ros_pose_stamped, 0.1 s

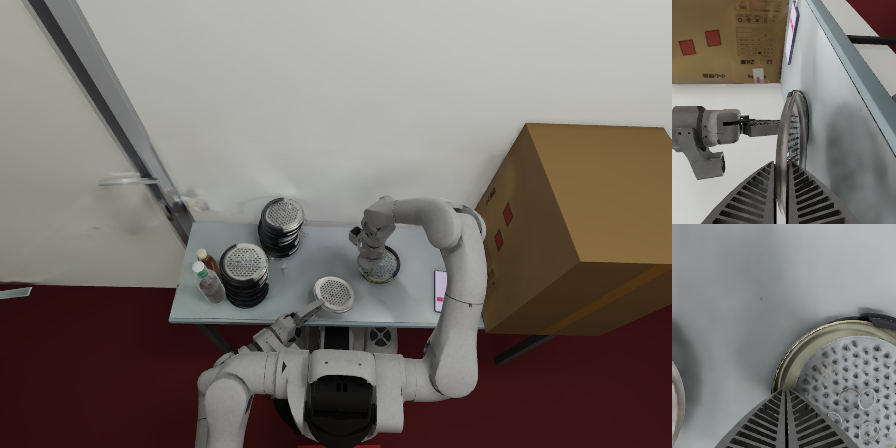R 431 -97 30, 0 0 -100, 69 -72 0, 0. L 282 64 93, 69 -71 -15, -11 11 -99, 9. Camera -152 25 1295, 53 0 -85, 4 -100 3
right_pose: {position: {x: 0.4305, y: -0.0968, z: 0.0296}, orientation: {x: 0.928, y: 0.372, z: -0.001, w: 0.001}}
right_gripper: {position: 0.0000}
left_pose: {position: {x: 0.2818, y: 0.0639, z: 0.0928}, orientation: {x: -0.286, y: 0.704, z: -0.602, w: 0.245}}
left_gripper: {position: 0.0095}

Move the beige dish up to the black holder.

right_pose: {position: {x: 0.4261, y: -0.0926, z: 0.0265}, orientation: {x: 0.928, y: 0.372, z: -0.001, w: 0.001}}
left_pose: {position: {x: 0.2770, y: 0.0685, z: 0.0913}, orientation: {x: -0.285, y: 0.705, z: -0.602, w: 0.244}}
left_gripper: {position: 0.0000}
